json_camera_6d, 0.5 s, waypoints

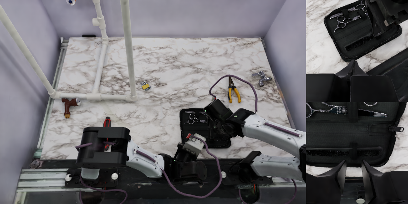R 258 149 961, -3 18 98, 100 -1 3, 33. L 148 184 909, 43 -50 75, 88 42 -23, 0. Camera 942, 1 -50 -86
{"right": {"position": [0.258, 0.149, 0.961], "rotation": [-0.017, -0.984, 0.176, 1.000, -0.012, 0.028], "gripper": 0.033}, "left": {"position": [0.148, 0.184, 0.909], "rotation": [0.199, -0.755, -0.625, 0.879, 0.419, -0.226], "gripper": 0.000}}

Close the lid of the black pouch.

{"right": {"position": [0.256, 0.156, 0.977], "rotation": [-0.011, -0.985, 0.172, 1.000, -0.008, 0.018], "gripper": 0.034}, "left": {"position": [0.148, 0.184, 0.909], "rotation": [0.199, -0.755, -0.625, 0.879, 0.419, -0.226], "gripper": 0.000}}
